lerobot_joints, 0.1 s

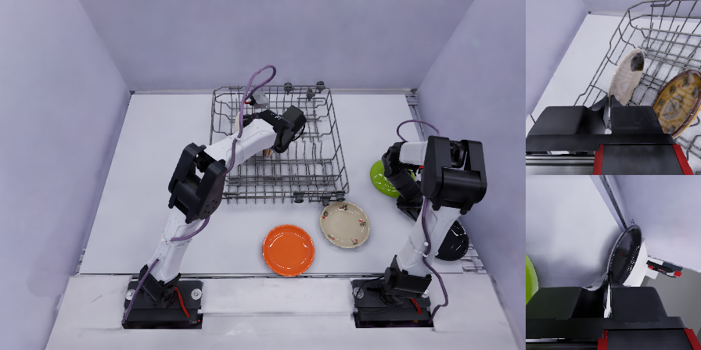R joints -10 120 65 -59 48 41, 210 -451 18, -40 -69 -60, -45 -43 79, 4. L joints -41 132 114 -61 -64 -55, 441 109 134, 65 62 -43, 51 -78 -35, 5. Camera -117 47 858, 50 -1 -86, -1 -100 1
{"right_j1.pos": -10.1, "right_j2.pos": 119.6, "right_j3.pos": 64.6, "right_j4.pos": -59.2, "right_j5.pos": 48.4, "right_j6.pos": 41.0, "right_grip.pos": 5, "left_j1.pos": -41.0, "left_j2.pos": 131.5, "left_j3.pos": 113.8, "left_j4.pos": -60.9, "left_j5.pos": -64.0, "left_j6.pos": -54.6, "left_grip.pos": 6}

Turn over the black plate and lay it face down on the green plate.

{"right_j1.pos": -10.1, "right_j2.pos": 119.9, "right_j3.pos": 64.9, "right_j4.pos": -60.2, "right_j5.pos": 49.3, "right_j6.pos": 40.6, "right_grip.pos": 0, "left_j1.pos": -40.8, "left_j2.pos": 131.8, "left_j3.pos": 113.6, "left_j4.pos": -61.0, "left_j5.pos": -63.2, "left_j6.pos": -54.1, "left_grip.pos": 0}
